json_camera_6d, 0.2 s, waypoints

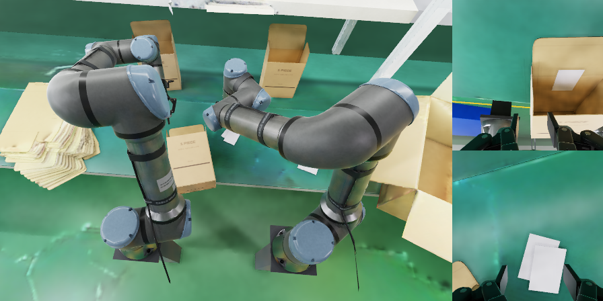R 19 -126 1075, -4 47 88, 95 29 -12, 71. L -258 -116 1005, 11 95 30, 98 -15 11, 40. Camera 955, 2 -47 -88
{"right": {"position": [0.019, -0.126, 1.075], "rotation": [0.312, -0.832, 0.458, 0.949, 0.292, -0.115], "gripper": 0.071}, "left": {"position": [-0.258, -0.116, 1.005], "rotation": [-0.150, -0.284, 0.947, 0.982, -0.154, 0.109], "gripper": 0.040}}

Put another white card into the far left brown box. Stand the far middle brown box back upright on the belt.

{"right": {"position": [0.041, -0.114, 1.073], "rotation": [0.437, -0.791, 0.429, 0.898, 0.408, -0.164], "gripper": 0.071}, "left": {"position": [-0.255, -0.118, 1.005], "rotation": [-0.150, -0.281, 0.948, 0.982, -0.158, 0.108], "gripper": 0.040}}
